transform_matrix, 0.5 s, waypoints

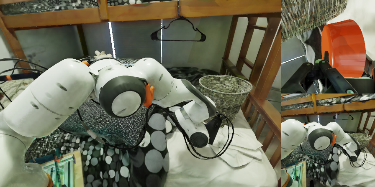R 794 139 88, 62 66 -42, -45 -15 -88, 56. Camera 241 -357 669, 33 81 -48, 91 -41 -6
matrix: 0.650 -0.445 0.616 0.794 -0.732 -0.149 0.665 0.139 -0.205 -0.883 -0.423 0.088; gripper: 0.056

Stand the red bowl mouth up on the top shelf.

matrix: 0.773 0.066 0.631 0.711 -0.514 -0.518 0.684 0.165 0.372 -0.853 -0.367 0.240; gripper: 0.017
